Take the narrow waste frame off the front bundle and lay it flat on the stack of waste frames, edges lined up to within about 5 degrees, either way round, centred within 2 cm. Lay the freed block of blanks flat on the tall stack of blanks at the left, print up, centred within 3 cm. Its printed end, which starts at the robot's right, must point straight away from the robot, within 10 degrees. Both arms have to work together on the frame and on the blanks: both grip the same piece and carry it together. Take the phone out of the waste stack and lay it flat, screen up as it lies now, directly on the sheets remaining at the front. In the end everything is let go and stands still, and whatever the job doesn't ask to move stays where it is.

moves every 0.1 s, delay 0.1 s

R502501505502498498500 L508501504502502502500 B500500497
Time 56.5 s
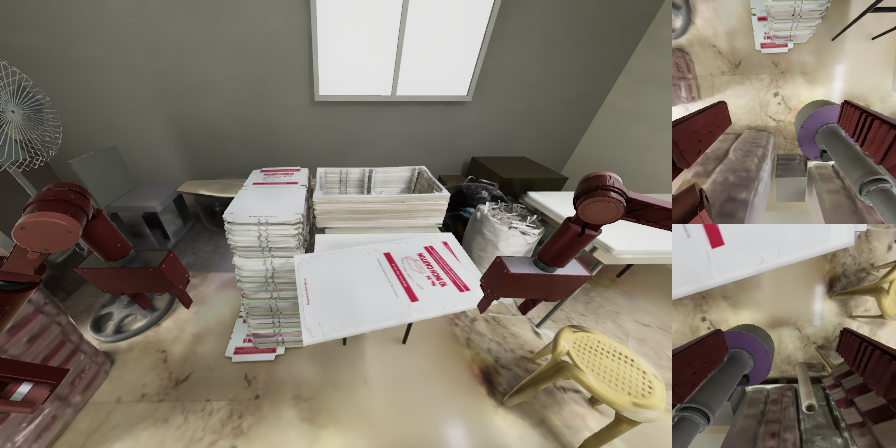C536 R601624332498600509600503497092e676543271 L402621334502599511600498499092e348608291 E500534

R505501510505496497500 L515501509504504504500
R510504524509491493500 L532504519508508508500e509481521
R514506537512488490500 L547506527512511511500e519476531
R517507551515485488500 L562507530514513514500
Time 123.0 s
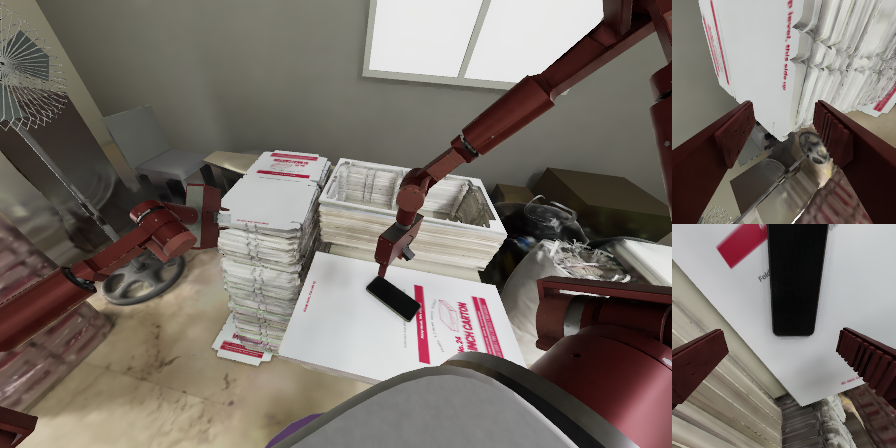C540 R552639366501600500432500427092e588484335 L421619392501567574499574433050e374596261 E472540

done
